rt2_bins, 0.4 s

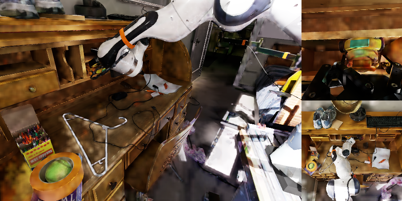R 885 -203 206, 83 -24 -50, 29 96 3, 74. Camera 369 458 445, 25 -84 -48, -94 -32 7

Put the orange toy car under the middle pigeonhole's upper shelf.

0 93 136 138 128 132 128 31
